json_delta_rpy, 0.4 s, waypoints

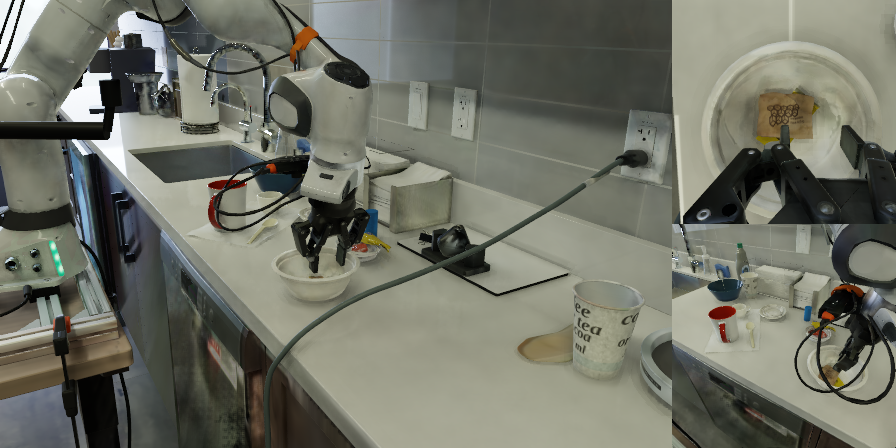R 417 -411 53, 4 25 -97, 100 -1 4, 51. Camera -41 -1238 451, 47 82 -33, 87 -50 0

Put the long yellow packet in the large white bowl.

{"arm": {"position": {"x": 158.2, "y": 43.2, "z": 36.9}, "rotation": {"roll": 6.5, "pitch": -1.7, "yaw": 4.2}, "grip": 0.28}}
